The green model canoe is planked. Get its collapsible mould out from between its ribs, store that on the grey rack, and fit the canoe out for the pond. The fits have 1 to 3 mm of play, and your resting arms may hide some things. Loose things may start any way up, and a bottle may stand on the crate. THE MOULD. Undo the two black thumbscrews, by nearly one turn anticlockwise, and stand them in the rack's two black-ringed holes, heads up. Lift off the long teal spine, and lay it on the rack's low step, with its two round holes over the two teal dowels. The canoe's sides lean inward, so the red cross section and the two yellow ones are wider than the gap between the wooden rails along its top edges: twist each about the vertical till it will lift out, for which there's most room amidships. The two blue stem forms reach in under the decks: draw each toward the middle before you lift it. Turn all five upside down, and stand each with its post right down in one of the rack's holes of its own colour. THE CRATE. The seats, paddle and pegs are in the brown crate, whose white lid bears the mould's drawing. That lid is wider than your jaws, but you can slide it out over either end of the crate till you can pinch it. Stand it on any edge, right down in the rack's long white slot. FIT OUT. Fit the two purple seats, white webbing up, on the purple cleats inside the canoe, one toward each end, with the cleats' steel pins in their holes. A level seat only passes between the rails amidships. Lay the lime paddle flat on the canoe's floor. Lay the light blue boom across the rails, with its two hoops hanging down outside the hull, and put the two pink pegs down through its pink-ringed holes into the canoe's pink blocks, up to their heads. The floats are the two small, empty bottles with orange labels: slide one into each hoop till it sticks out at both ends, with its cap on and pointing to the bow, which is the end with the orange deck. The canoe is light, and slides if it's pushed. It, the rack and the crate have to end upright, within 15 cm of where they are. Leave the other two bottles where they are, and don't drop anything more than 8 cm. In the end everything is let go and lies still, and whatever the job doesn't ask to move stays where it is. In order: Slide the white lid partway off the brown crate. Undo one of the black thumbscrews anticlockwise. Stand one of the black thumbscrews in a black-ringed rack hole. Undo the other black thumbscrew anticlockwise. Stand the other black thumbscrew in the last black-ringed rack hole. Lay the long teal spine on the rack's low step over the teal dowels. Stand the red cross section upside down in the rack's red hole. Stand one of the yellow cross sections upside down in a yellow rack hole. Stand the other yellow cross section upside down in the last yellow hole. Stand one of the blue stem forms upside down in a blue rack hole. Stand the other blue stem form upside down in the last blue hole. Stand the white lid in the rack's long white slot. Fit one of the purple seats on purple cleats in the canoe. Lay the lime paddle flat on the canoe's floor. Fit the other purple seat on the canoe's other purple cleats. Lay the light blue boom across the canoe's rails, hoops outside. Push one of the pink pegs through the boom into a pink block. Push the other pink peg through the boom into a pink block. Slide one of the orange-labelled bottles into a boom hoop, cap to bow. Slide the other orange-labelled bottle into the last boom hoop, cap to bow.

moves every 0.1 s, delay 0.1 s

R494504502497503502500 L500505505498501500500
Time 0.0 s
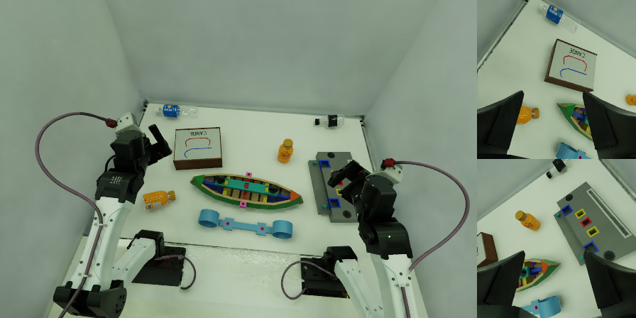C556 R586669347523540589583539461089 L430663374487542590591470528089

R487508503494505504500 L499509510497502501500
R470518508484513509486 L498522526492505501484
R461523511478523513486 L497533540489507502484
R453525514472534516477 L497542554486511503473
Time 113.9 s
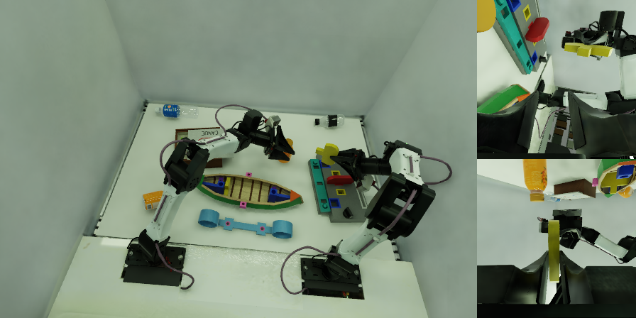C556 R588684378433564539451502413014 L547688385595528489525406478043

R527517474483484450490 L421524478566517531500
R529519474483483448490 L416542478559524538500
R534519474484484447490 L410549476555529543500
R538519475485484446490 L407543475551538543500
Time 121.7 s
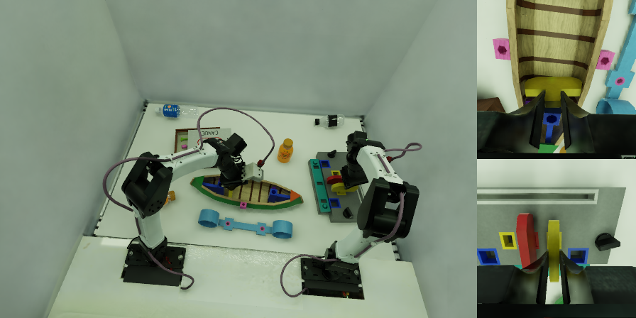C556 R608713364541591500501499400014 L499718366540592499498500400022

L518498505500469497490
L517498507501466497490
L517498508501464497490
L518497509502462496490
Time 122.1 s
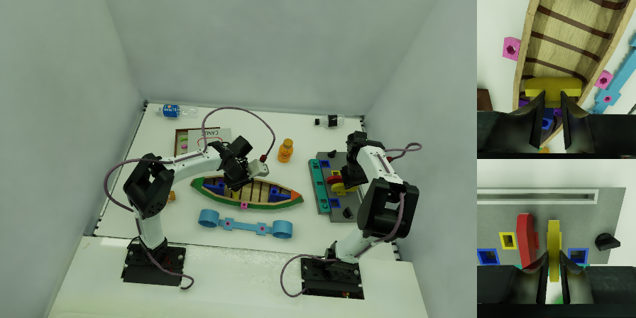C556 R608713364541591500501499400014 L502718365538592509526499403022

L517497509502461496490
L514497510502459497490
L512496511502458497490
L510494512503457497490
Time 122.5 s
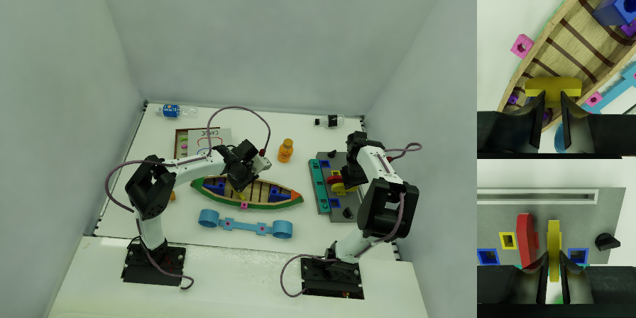C556 R608713364541591500501499400014 L505718365531593521557499418022

L510491514504457496490
L508484514504463497490
L506479513504469497490
L504473511503479498490
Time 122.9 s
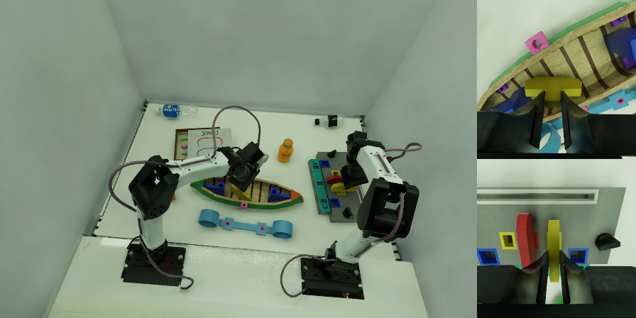C556 R608713364541591500501499400014 L507716366523592531581499442022

L502469508503487499490
L501460506503493500490
L500452504503496500490
L500450503503497500490
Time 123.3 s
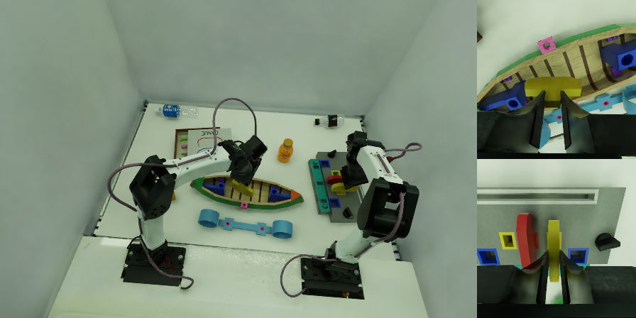C556 R608713364541591500501499400014 L507708367521592534586499450022

L498451502502498500490
L496463501
L496472500
L496485500
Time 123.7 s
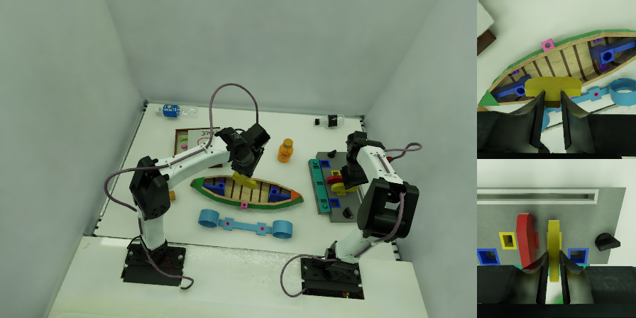C556 R608713364541591500501499400014 L508694368522591535587498450022

L497491501
L500494503
L502494505503498500490
L503494506503498499490
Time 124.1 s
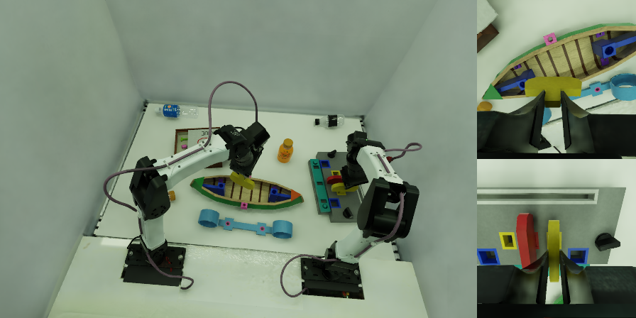C556 R608713364541591500501499400014 L506694367520592533587499450022

L504494506503499499490
L503497504
L502499503
L501501501
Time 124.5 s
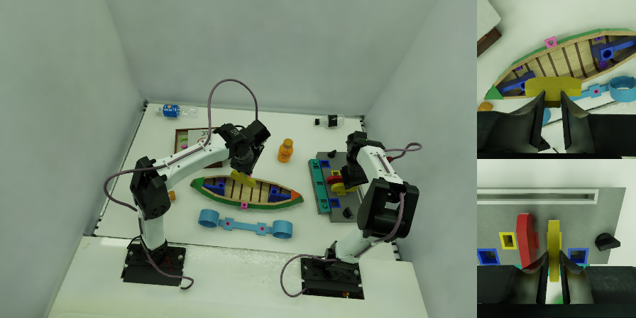C556 R608713364541591500501499400014 L507692368520591536587500451022

hold
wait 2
R500503501 L507499505499499495490
R500505501 L513497511497499491490
R500509500 L530494525491498478490
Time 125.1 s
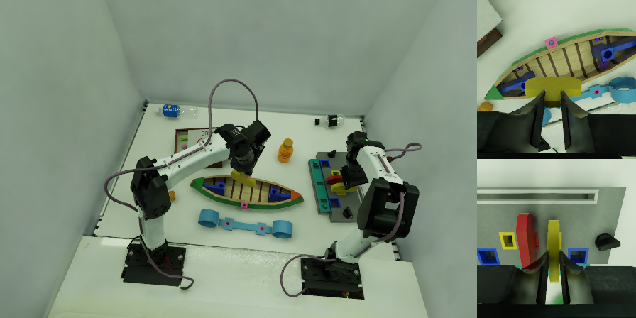C556 R608713364541591500501499400014 L508692368521591536587499451022

R500511501 L545490538486497467490
R500511501 L557486552482495456490
R500510502 L566483555479495450490
R500507502 L574479553478497445490
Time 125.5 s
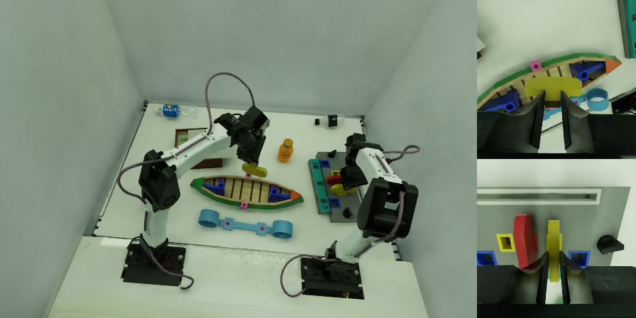C556 R608716364541591500501500400014 L520692383545585526586467461022

R500506501 L579474550477499442490
R500504501 L577468548478500441490
R500504501 L574462548480500441490
R500504501499500500514 L562458541483500447490
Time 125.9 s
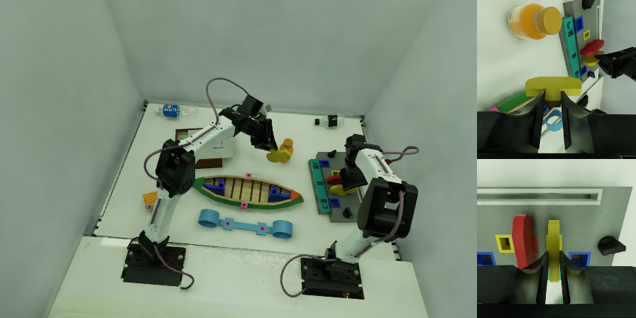C556 R608716364541591501501500400014 L539693397575564516566428478022

R500504501499500500514 L552455536487501453490
R500504500499500500514 L535455525492502463490
R500503501 L523455518496503470490
R500503501 L509461510500503479490
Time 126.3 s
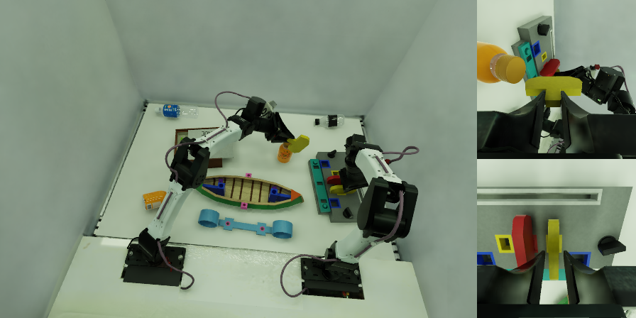C556 R608717364541591500501500400028 L556690408594533512534406497022

R500502501 L502467506502503486490
R500494501 L497475503503503490490
R500486501 L496481502503504493490
R499472501 L495484502503504494490
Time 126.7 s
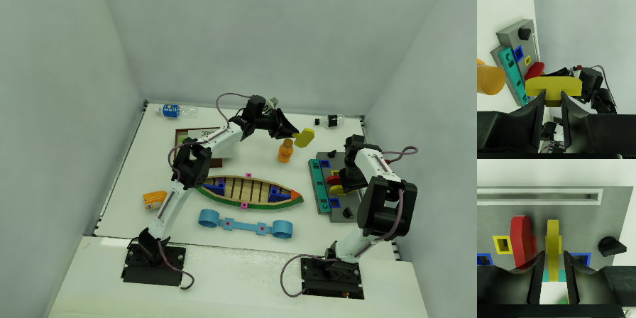C556 R608717364541591499501499400028 L558685409596525512526403498022

R499459503501500501500 L494487502503503495490
R491451511503502512500 L495489503503502496490
R482451516504504523500 L496493502502501498490
R471459520504506536500 L498497500
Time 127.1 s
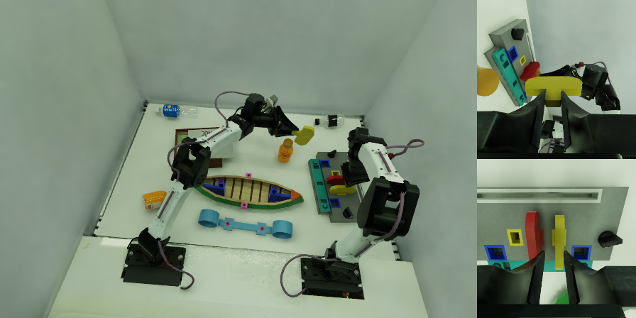C556 R607706369536593503500504400028 L557682410597521510521402496022

R462469522503506544500 L500498498
R454476523503506551506 L501499498
R449475525504506554506
R448472528505507555507
